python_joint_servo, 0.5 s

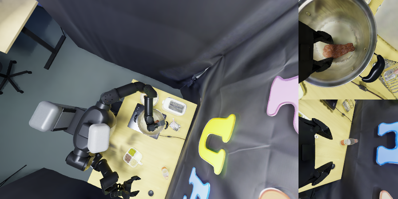R joints -4 -8 -18 -133 37 71 67, 483 -354 235, 78 18 -60, 24 -97 3, 92. L joints -67 47 -95 -109 159 -20 71, 384 145 63, 0 0 -100, 66 -75 0, 55. Camera 337 202 1446, -6 14 -99, 93 38 0
right.servo_j([-0.062, -0.147, -0.309, -2.322, 0.645, 1.232, 1.168])
right.gripper.move(0.092)
left.servo_j([-1.163, 0.813, -1.663, -1.895, 2.774, -0.342, 1.245])
left.gripper.move(0.055)

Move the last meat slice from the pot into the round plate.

left.servo_j([-1.204, 0.853, -1.640, -1.983, 2.792, -0.371, 1.305])
left.gripper.move(0.014)
